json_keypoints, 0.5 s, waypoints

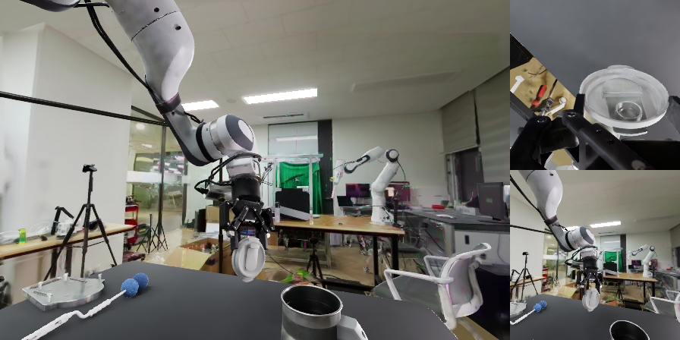R 527 -109 247, -34 -25 -91, 84 -51 -18, 79. Camera 83 -318 386, 91 41 9, 41 -91 1
{"arm": {"points": [567.5, -78.9, 355.9, 485.1, -84.0, 255.7, 568.6, -134.1, 238.4]}}

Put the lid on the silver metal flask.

{"arm": {"points": [534.6, -111.6, 348.3, 441.1, -176.5, 300.1, 487.7, -212.9, 295.2]}}
